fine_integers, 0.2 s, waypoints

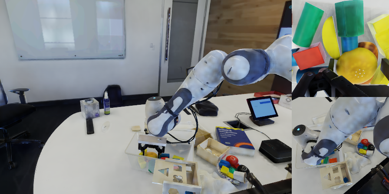R 597 336 27, 0 1 -100, 44 90 1, 78. Camera -141 615 676, 89 -29 -36, -30 -95 3
59722,33610,2718,-7078,-30596,-100,7780

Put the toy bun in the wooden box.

59750,33297,2041,-7027,-30617,68,7822
